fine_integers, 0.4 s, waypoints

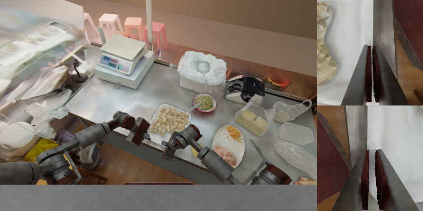R 411 -57 35, 28 14 -95, 88 -44 19, 5. L 469 65 37, -1 -46 -89, -88 43 -21, 1. Base. Camera 62 1 960, 59 0 -81, 0 -100 0
41130,-5741,3504,25870,16508,4858,524,46879,6493,3718,14461,-24328,5872,129,0,0,0

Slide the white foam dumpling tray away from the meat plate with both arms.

41791,-4036,3927,25808,16583,5032,0,47775,7852,3925,14496,-24357,5902,24,10,23,11
